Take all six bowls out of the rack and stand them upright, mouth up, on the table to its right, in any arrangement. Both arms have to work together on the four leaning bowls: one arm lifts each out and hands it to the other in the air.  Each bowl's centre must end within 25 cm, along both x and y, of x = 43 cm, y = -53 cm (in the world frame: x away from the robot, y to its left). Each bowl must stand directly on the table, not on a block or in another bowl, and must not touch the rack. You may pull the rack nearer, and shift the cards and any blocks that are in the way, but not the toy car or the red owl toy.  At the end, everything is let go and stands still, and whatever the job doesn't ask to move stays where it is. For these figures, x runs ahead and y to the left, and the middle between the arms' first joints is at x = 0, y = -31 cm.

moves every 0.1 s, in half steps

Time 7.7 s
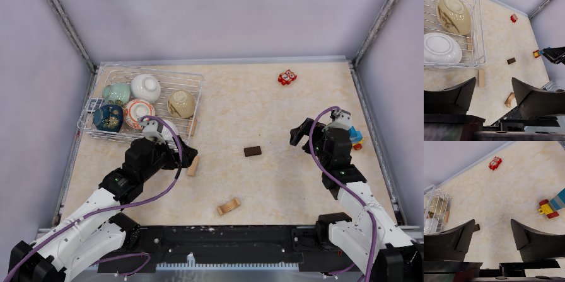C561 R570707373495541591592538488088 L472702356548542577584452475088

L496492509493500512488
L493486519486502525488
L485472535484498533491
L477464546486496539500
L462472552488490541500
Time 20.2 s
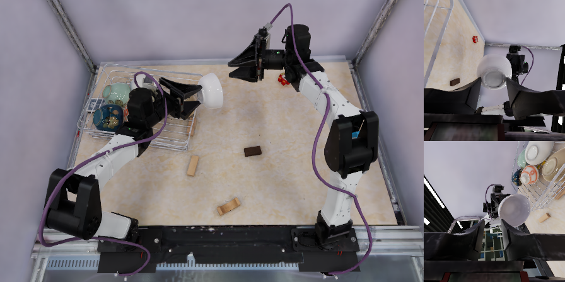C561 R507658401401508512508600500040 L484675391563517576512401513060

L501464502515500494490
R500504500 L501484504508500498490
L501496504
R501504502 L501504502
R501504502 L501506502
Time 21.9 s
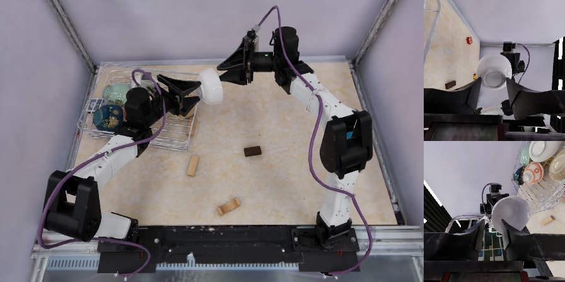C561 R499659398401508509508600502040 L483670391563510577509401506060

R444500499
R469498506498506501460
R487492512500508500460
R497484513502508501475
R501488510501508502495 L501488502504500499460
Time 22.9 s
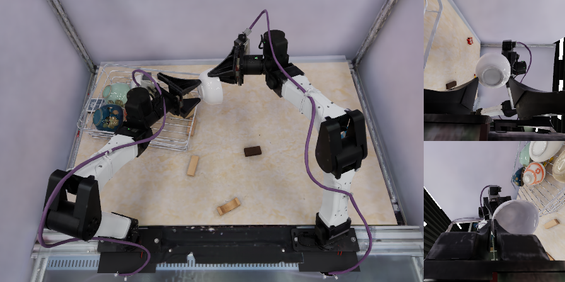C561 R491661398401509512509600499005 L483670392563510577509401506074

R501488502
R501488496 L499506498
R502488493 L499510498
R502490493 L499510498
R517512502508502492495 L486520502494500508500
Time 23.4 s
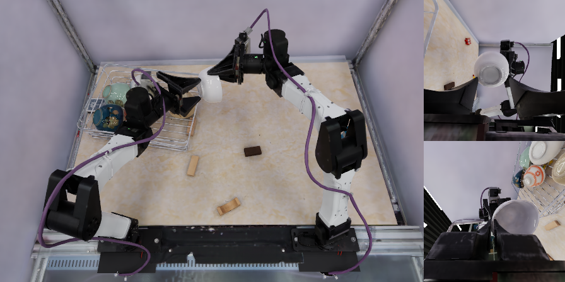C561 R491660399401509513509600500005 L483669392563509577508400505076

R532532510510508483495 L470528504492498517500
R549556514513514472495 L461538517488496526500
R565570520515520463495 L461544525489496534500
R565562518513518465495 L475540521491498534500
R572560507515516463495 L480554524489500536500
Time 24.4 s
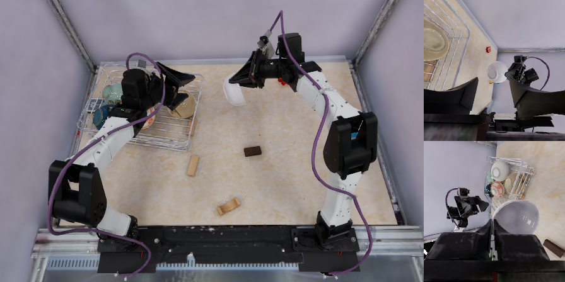C561 R509678406412537531542590511005 L475677402554533577536408513076

R582568482504506462495 L472562528485498537500
R586570481504506460495 L470566527483498538500
R581564478504504462495 L469564525485498535500
R585562479504504462495 L468564521483500538500
R590560482504504462495 L465564518483500538500
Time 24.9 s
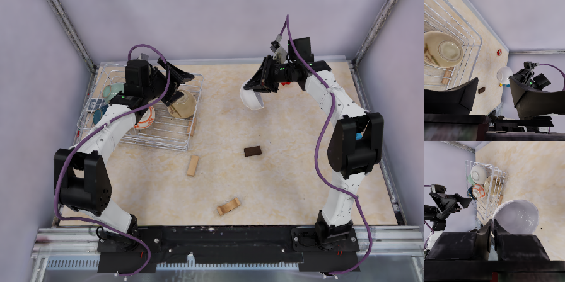C561 R522689408423552537560579512005 L472683408548545575551416518076

R584554481505504464495 L467560517483502536500
R589554484506504461495 L465560516483502538500
R591556485505502459495 L462564514479502539500
R583548486504502462495 L465560509481502536500
R588550488505502459495 L463558510481500538500
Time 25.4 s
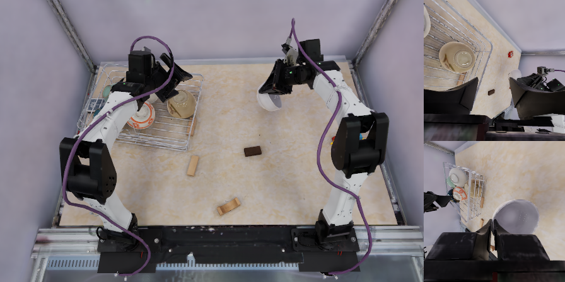C561 R536697411437564544575564514005 L469688412540557572565427521076

R591552490505502459495 L461556509480498541500
R584550490504500462495 L463550508481498536500
R589554490502500460495 L467548509481500538500
R593558491501500458495 L472552505480502541500
R584558488498500461495 L478548502481502538500
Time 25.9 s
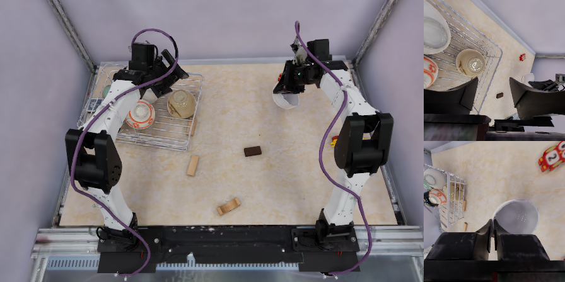C561 R550702415452571551587547517005 L464691417528567569577441526076

R589560492497500459495 L478550502481502538500
R593566493497500457495 L484552496480504541500
R585564491493500460495 L488548495481506536500
R592568494493502458495 L490548494481508538500
R596568495494502456495 L487550491480508541500
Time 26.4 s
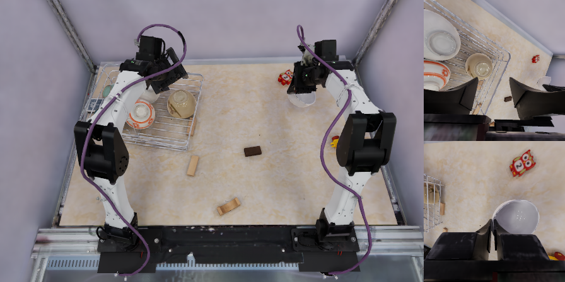C561 R563707419468577555595527516005 L462694420517574565586456527076

R587560493493500460495 L487546491481508538500
R594558495495500458495 L489546491481508538500
R599560498494500456495 L487548489481508538500
R590558496495500460495 L487544489483508536500
R595564497493500458495 L489546489483508536500
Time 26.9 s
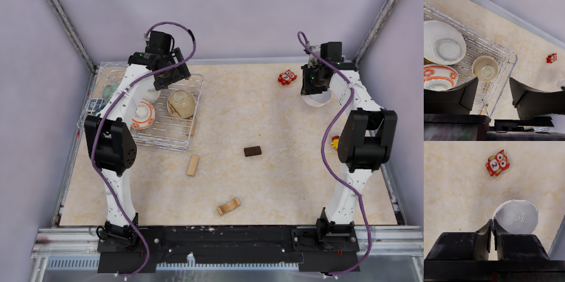C561 R577712421485581557599507515005 L462697423507579561593472525076

R596566495493502458495 L489548489481510538500
R582566490490500463495 L489544491484508533500
R574574482489502468495 L491548490484508533500
R562576477487500475495 L491552488486508531500
R555574475487500476495 L492548492487508528500
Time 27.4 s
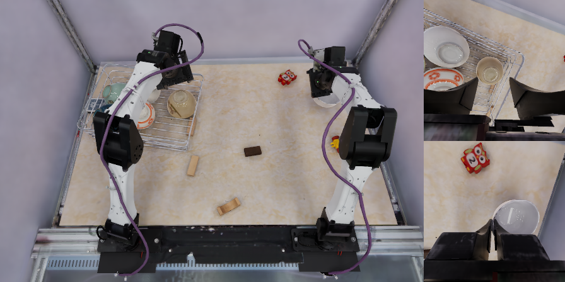C561 R588719423498582558599492514005 L462701424499581558597486522076

R548566477487500481495 L494544491488506524500
R539562475488500485495 L493544489487504522500
R530556473488500487495 L492544488488504518500
R525556470489500489495 L492544486488504518500
R523556469487500489495 L494546485490504515500
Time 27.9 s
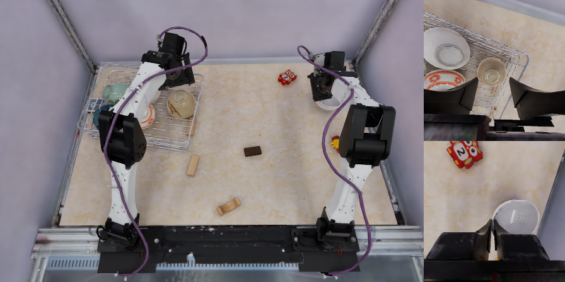C561 R591724423502582557598488514005 L462704424495582557598492520076

R523556469487500491495 L494550485490504515500
R523556469487502491495 L496556485487504514500
R524556467487502491495 L495558483487504514500
R522550467487502491495 L496552485489502513500
R523544469487500491495 L496548485489502513500
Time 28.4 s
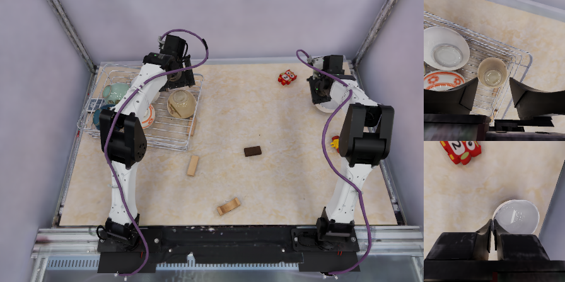C561 R592727423503582557598487514005 L462707424494582557598493519076

R521538469487500491495 L496542485489502513500
R521536469487500491495 L496540485491502511500
R521538469486502494495 L494540485489502511500
R520538468486502494495 L494540485489502511500
R517534471488502493495 L494534485491502511500
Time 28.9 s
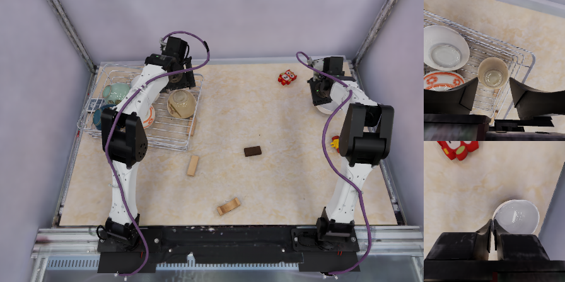C561 R593729422504583556598486514005 L462708424493583556598495519076

R512524476490500494495 L496526485492502508500
R505510488495500497495 L495514489495500505500
R499508490 L496502495
R497508490 L498498499
R497506490
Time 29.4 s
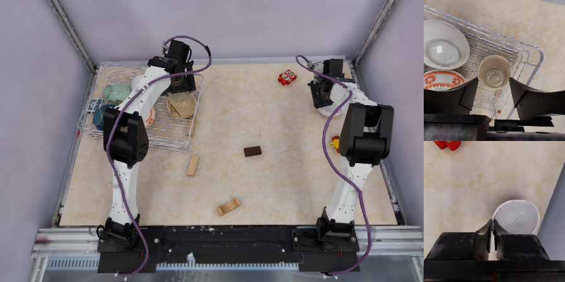C561 R595731420507584554597483515005 L461712423490584553598500518076

R495506491
R495506491
R495506491
R496506493
R496506493
R496506493
R496506493
R496506493
R499504496 L504506499
R502500499 L508516498
R502500499496500501535 L507524496
R502500499496500501535 L508522500
R502498501498500501530 L508508508507500496500
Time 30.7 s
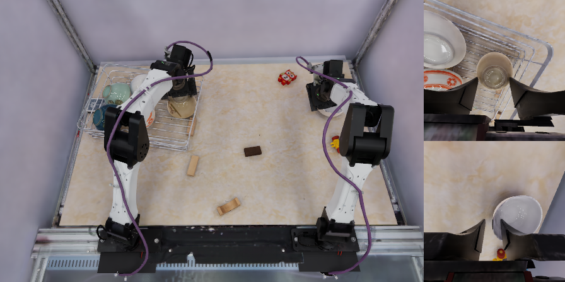C561 R595732418507586551598484515037 L462716421490585551598501518076

R502492514 L502500506
R501488520506500500500 L497494505504500499493
R502486522508500500500 L497494505504500499493
R502486524508500500500 L497496505504500499493
R502484524508500500500 L497498503
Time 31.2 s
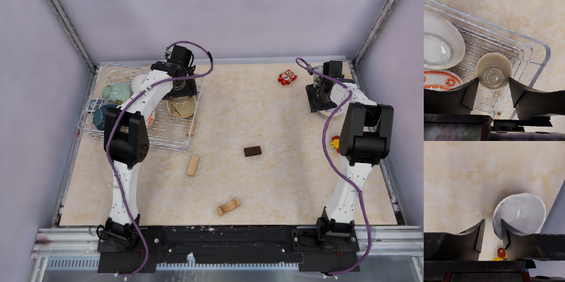C561 R595734417506587548598484515039 L462716421490584553598500518072

R502482524510500499500 L497498503
R501480525510500499500
R499480521508500500500 L499498502500500500507
R499470513 L501500502500500500490
R498464501
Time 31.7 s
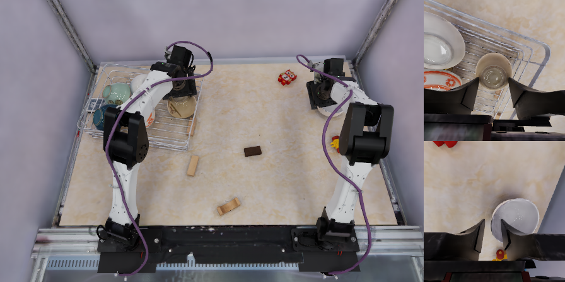C561 R595731420507585552598483514039 L462716421491584554598500518069

R498452484496498501500 L501500502500500500484
R497440472492498500500 L500504500498500501489
R487416466491500506500 L502504499498500499460
R478398465495500512500 L502504499498500499460
R478412465497500511500 L502504499498500499460
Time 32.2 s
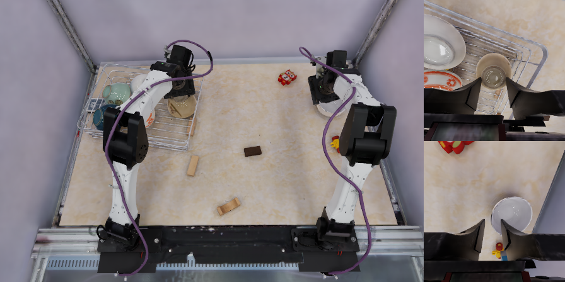C561 R594723419504587550598487515039 L462715422491583554598499518059

R461412465499500519500 L502502499498500499460
R445416465499500525500 L504500501
R448434469498500521500
R437434467499498525500 L505498503
R427432462498498530500 L504496505
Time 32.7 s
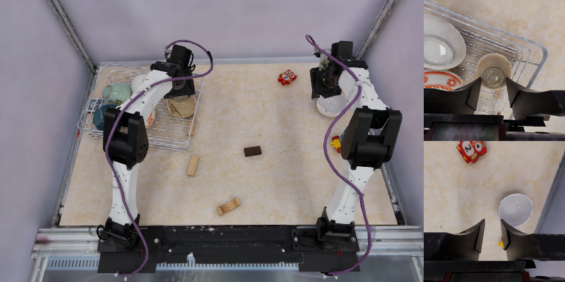C561 R589714417495587549599498512039 L463715422491584554598500518059

R414428459497496536500 L502486506
R404422460498496540500 L499476504496500499490
R403422462498496540500 L494454500496500499490
R403424462499498542500 L486432495494502500490
R404428466499498542500 L482404495499500498490
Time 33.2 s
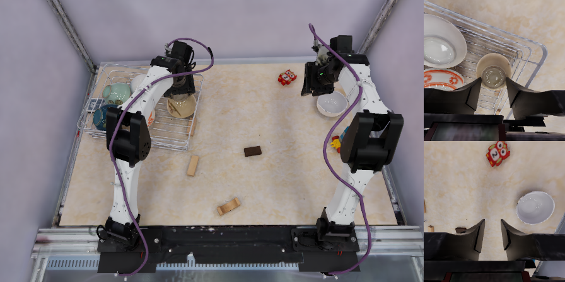C561 R576705415477584549597520511039 L462712421490586550598502518059

R404432466499498542500 L479384499505500496490
R407432469499498542500 L483380505515492486490
R410432473500498539500 L488384508518486474490
R427440474500496531500 L491412506516486475490
R425438477503496532500 L494412502518482468490
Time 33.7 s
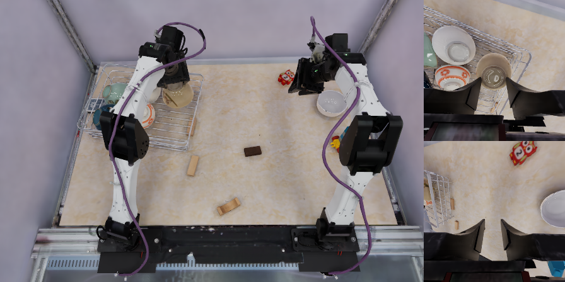C561 R564700413461579548591540508039 L459700423493585552597495522059

R421434478503496534500 L496410499521478463490
R414430480505496540500 L498406492523474456490
R410428481505496542500 L497398490527470453490
R409432479505494542500 L503394495530468450490
R411438477501492543500 L508396500531470448490
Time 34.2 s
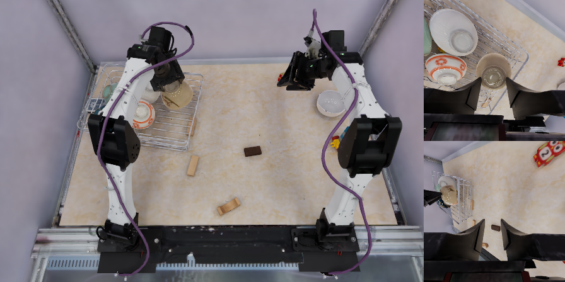C561 R552691413446569549581558508039 L457696419499585552590478538059

R409446471499492544500 L516402504533472447490
R411452468497490542500 L521406507535474447490
R413454463497490542500 L527404509537478446490
R416448465497488542500 L532398512541480445490
R418444464497486542500 L541390514547486446490
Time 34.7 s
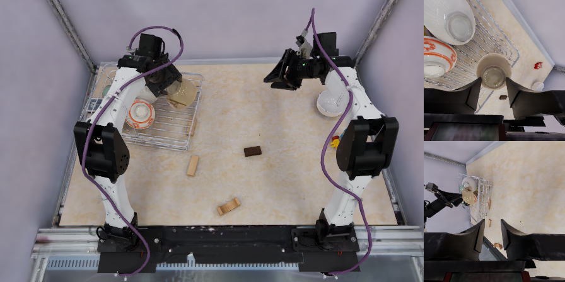C561 R539686412431556547565575507039 L459694415510581558576456549059

R420440464497486542500 L545384515551488445490
R423440461497484542500 L554380514554494446490
R424442458495484541500 L560376515556498445490
R429438459495482541500 L565374509556502447490
R431434459495482541500 L565372503556504445490
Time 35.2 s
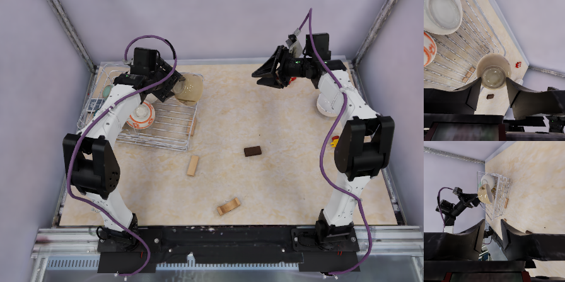C561 R528679411418540542546588506039 L464691413522568570560434545059

R432434456495480541500 L570368491556506445490
R436436455492478539500 L571364485557508443490
R438434455492476538500 L568362475557510443490
R442434454491474536500 L562358471557512443490
R444444455491472534500 L558362463553512444490
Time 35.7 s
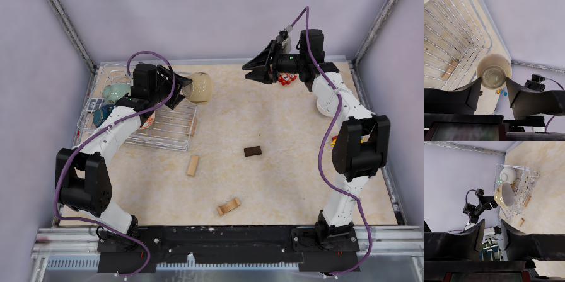C561 R518668408408522533525597505039 L472687407536550579542416534059

R447452456488472530500 L554364456553514444490
R452464459486472526500 L548372450548516448490
R458478466487476520500 L542380449545516452490
R464490473488478516500 L536382457542514457490
R473496476491484511500 L529386471539512467490
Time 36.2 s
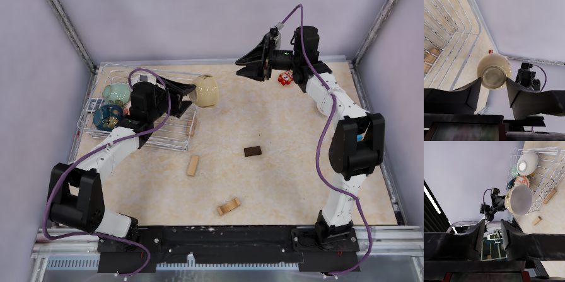C561 R512660404403510522510599502039 L477684398546534582525406524059

R476496480494486508500 L526392474536512472490
R478496479496486507500 L522398473534512474490
R478500481495486505500 L521406469532512475490
R476500482495486505500 L522408467531512475490
R476500482495488505500 L523408471531512477490
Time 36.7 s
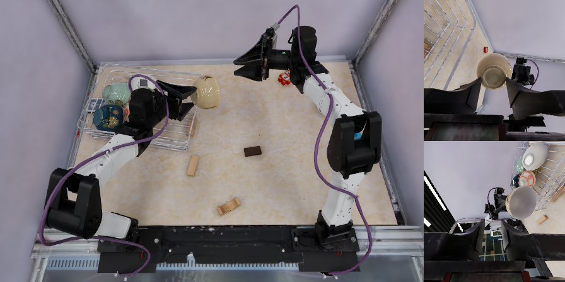C561 R511659403402506517506600499039 L478682395550528582519404521059

R476496482497488505500 L521406471531510477490
R478492481499488504500 L519408470531510477490
R481496484499490504500 L517410477530510479490
R484500488499492502500 L516410481528510482490
R486502487 L515410488527508484490
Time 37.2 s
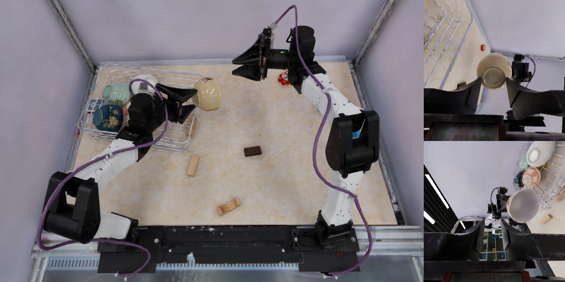C561 R509657403401504514504600498039 L479681392552524582515403519059

R486502487 L515414488527508486490
R486504487 L513414488527508486490
R487504489 L513414488527508486490
R492504494 L511420489525508487490
R498506499 L509436494520506490490
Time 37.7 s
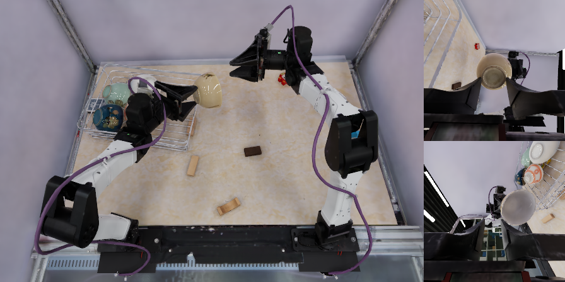C561 R507657401401503511503600498039 L480676391554517582512401513059

R501504502 L506458498515502494490
R501506502 L503480503508500498490
R502504501 L502490506
L500496506
R502504501 L498498507
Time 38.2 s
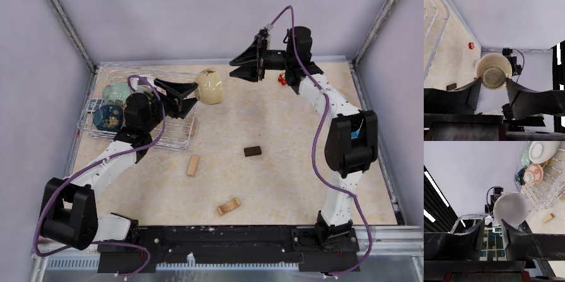C561 R507657401401504511503600498039 L481671390556510582509401506059

L498498507
L498500507
L497502505
L499506504
L497508505
